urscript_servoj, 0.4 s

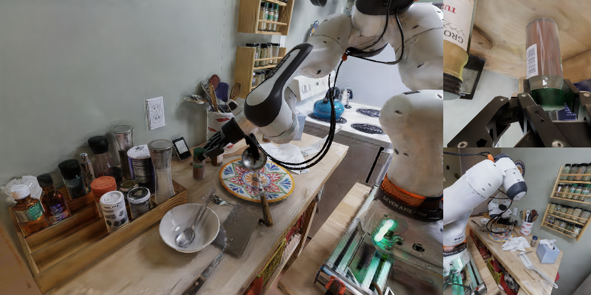R joints 132 -47 -110 -150 19 214 -69, 523 237 97, 53 51 -67, -70 72 0, 41. Camera 28 646 459, 62 -63 -46, -69 -72 5
servoj([2.2961, -0.8261, -1.9144, -2.6147, 0.3333, 3.7293, -1.1978])
rq_move(136)

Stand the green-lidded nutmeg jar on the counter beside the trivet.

servoj([2.2965, -0.8296, -1.9204, -2.6145, 0.3297, 3.7268, -1.1977])
rq_move(235)
